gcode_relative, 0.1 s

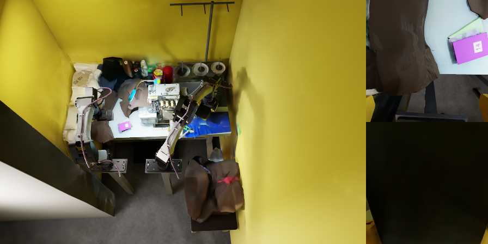R 370 -414 43, -2 1 -100, -45 -89 0, 79. L 215 184 166, 17 2 -99, 8 -100 0, 92. Camera -442 -283 1421, 45 1 -89, 1 -100 -1

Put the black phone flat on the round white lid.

T1 G91 G1 X9.6 Y3.1 Z-6.8 A0.2 B0.1 C0.8 S67.1
T2 G91 G1 X0.0 Y0.0 Z0.0 A0.0 B0.0 C0.0 S93.0
